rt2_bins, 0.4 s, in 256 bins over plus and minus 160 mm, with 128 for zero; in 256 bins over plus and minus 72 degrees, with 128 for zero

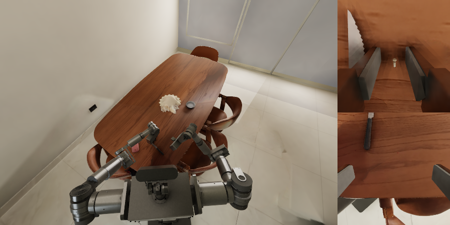R 430 -97 179, 26 29 -92, 74 -67 0, 79. L 557 91 12, -1 0 -100, 83 -56 -1, 23. Camera -106 -49 1295, 62 -2 -78, -6 -100 -3

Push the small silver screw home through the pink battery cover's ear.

0 128 128 128 128 128 128 0 127 129 128 128 128 128 255
